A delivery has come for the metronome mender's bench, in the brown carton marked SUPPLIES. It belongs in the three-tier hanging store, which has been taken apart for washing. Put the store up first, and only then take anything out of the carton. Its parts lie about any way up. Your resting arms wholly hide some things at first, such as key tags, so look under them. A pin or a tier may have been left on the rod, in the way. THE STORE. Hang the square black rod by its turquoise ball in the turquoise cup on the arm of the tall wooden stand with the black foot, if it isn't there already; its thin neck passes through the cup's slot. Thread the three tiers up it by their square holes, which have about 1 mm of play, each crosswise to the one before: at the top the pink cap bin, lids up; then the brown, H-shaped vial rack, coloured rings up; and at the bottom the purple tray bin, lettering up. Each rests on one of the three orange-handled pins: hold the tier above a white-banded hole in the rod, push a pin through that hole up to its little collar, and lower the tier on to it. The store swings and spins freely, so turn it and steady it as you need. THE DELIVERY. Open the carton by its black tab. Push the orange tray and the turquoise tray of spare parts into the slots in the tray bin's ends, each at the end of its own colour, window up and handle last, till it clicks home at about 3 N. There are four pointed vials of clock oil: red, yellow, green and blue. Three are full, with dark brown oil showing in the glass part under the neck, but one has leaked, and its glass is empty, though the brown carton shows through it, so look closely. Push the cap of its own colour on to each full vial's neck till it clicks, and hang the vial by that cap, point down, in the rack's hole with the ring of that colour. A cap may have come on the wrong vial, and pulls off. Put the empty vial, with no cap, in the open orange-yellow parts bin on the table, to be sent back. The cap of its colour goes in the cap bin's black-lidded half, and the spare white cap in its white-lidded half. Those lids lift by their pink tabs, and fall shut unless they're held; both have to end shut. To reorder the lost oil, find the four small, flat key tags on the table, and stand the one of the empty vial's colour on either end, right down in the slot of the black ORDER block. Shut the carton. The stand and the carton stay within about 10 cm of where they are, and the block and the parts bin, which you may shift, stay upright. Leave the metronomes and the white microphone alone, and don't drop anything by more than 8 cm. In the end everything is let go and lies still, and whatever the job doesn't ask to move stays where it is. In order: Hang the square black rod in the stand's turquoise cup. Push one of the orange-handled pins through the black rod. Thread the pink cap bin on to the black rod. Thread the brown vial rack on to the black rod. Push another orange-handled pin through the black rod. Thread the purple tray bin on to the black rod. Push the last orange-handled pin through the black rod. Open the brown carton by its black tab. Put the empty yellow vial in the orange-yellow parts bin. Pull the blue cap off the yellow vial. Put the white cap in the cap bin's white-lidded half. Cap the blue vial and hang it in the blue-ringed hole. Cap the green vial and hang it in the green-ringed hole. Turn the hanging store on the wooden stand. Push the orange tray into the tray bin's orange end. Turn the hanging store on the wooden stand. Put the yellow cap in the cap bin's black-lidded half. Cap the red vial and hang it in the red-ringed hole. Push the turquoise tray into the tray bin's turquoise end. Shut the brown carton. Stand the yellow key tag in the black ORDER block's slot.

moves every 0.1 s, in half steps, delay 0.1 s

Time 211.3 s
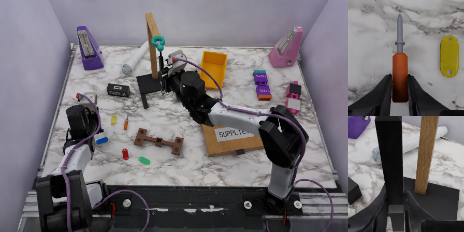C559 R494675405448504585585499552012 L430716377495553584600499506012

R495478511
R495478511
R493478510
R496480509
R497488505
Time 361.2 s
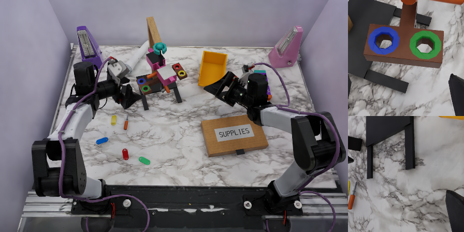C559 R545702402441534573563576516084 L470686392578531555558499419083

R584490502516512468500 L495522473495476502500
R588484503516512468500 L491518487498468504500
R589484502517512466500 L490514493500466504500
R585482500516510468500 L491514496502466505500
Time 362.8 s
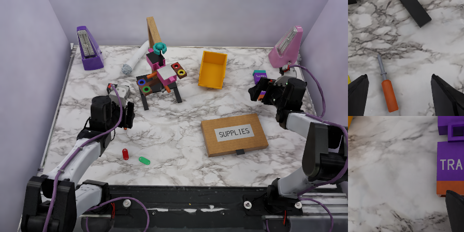C559 R595708407485539591597523506084 L462707379528550582595496470053

R545502531520510474500 L483504498504470502500
R539488533522508478500 L484504501504474502500
R533484532523506480500 L487506500504478502500
R531484531522506482500 L489506499504480502500
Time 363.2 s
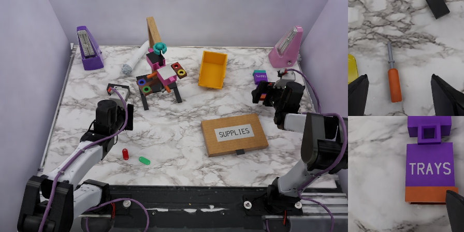C559 R601714410493537592599512503084 L459710378516552584599498483053

R527486527519506485500 L494504499504484502500
R522482522518504487500 L495502502504486502500
R521480521517504488500 L495504502504488502500
R521482521517504488500 L496506500501488503500
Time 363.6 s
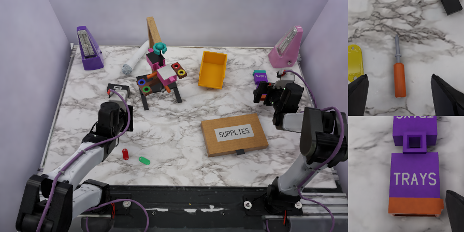C559 R604715413496534594600505502084 L458711377509553584600499490053

R522486520514504489500 L496510498501488503500
R518486518513504491500 L498506499501492503500
R513480513512504495500 L499502502502494501500
R510476512511502496500
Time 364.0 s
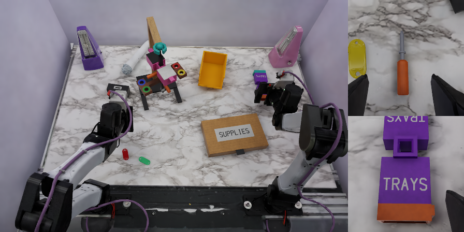C559 R606717415499531595600501501084 L457713377505554584600500495053

R508474511511502496500
R506476510510502498500
R506476510510502498500
R504480509509502500500 L504498502
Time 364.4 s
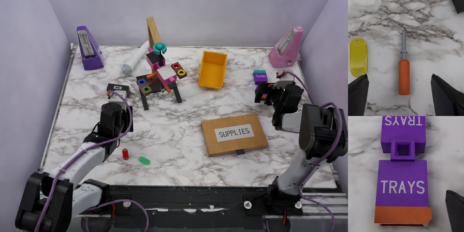C559 R606716415499530595600500501084 L456713377504554584600500496053

R504484506507502499500 L504498502
R503488504 L503498504
R501494503 L501496503
L501496503
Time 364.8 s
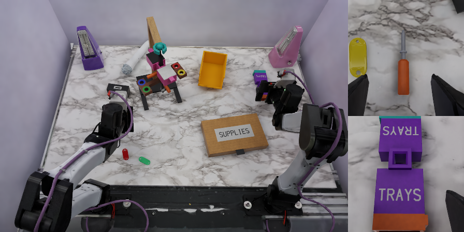C559 R607714416500527596600499500084 L457713377503554584600500496053

hold
hold
hold
hold
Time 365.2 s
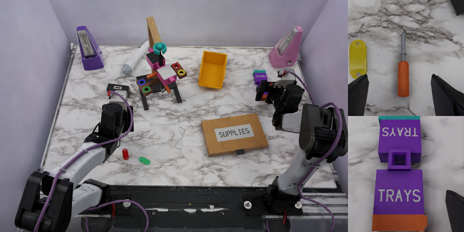C559 R607714416500526596600499500084 L457713377503553585600500496053

R502520496502502501500 L503516504504500500490
R504540493504504502500 L505532507507500499490
R504558491504504502500 L505548507505500498492
R501566489 L504546509
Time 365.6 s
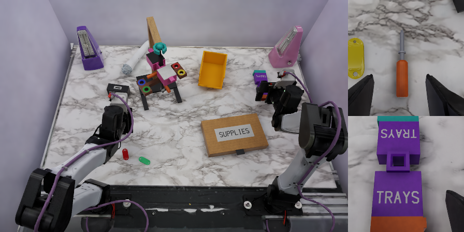C559 R607716416501525597600498499084 L457717377503553585600500496043

R501544494 L504524513510500498500
R502520501506502501500 L504510515511500496500
R501510503508502502500 L503506513510500498500
R502514501 L502506510505500498500
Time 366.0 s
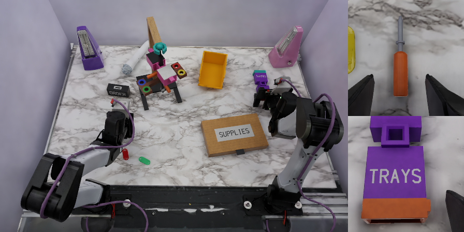C559 R607724415502525597600498498084 L457724377503553585600500496043

R499520497 L501510507
R498522495 L500512504
R498522495499500502500 L499514502
R498522495 L497516501499500502500
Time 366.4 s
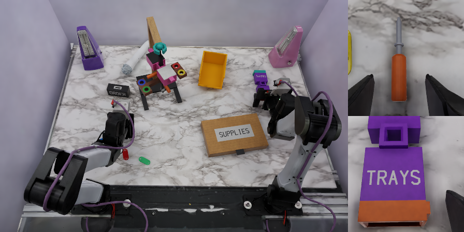C559 R608725416502523597600498498084 L457726377504552585600500496043

R498520495 L499508502
R498516495 L500502504
R498512495 L500498504
R498512495
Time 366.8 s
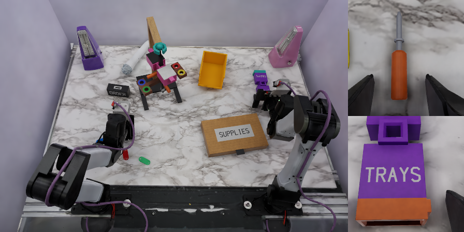C559 R608726416502523597600498498084 L457728377504553585600500496043

R499512493
R499512493
R498510495
R499504497
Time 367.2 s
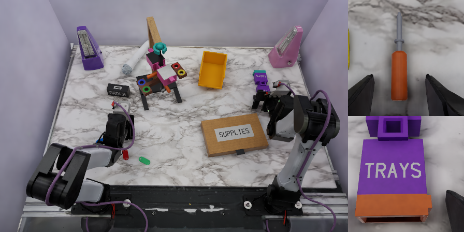C559 R608727415502524597600498498084 L457728377503553585600500496043

hold
hold
R498502499500500500460 L499498502500500500462
R498502499498500499460 L501498503500500500462
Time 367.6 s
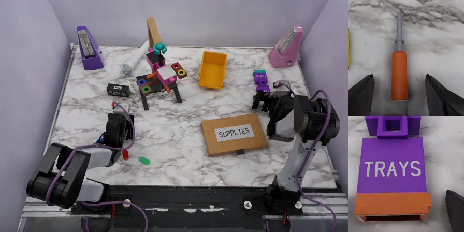C559 R608727415503524597600499498078 L457728377503553585600500496037

R498502499498500499471 L501498503500500500474
R498502499498500499489 L499498502500500500494
R498502499498500499489 L501498503500500500494
R498502499498500499489 L501498503500500500494
